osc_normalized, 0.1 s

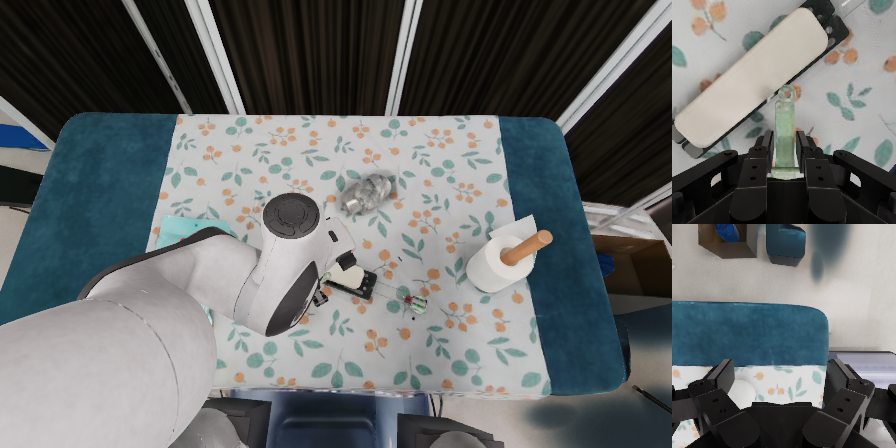R 300 -575 319, -1 0 -100, -100 -9 1, 84. L 320 70 101, -2 1 -100, -82 -57 1, 20. Camera 150 -3 831, 39 3 -92, 8 -100 0

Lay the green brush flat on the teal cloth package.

[0.000, 0.000, 0.000, 0.000, 0.000, 0.000, -0.98, 0.032, 0.172, 0.004, 0.000, -0.001, 0.115, 1.00]
